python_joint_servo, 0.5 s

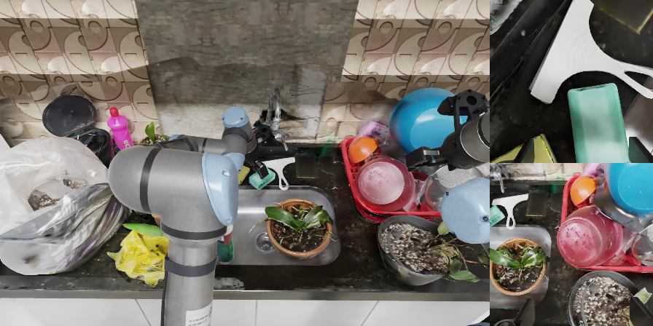R joints -71 -52 -113 -78 82 15, 364 -359 413, 47 2 -88, 3 -100 -1, 88. L joints -99 -125 -90 -40 79 44, 689 10 55, 21 -23 -95, -81 -58 -4, 86. Camera -155 46 957, 70 0 -72, 1 -100 0
right.servo_j([-1.239, -0.913, -1.969, -1.364, 1.440, 0.269])
right.gripper.move(0.088)
left.servo_j([-1.723, -2.189, -1.579, -0.696, 1.376, 0.774])
left.gripper.move(0.086)

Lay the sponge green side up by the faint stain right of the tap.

left.servo_j([-1.681, -2.246, -1.432, -0.905, 1.470, 1.357])
left.gripper.move(0.087)
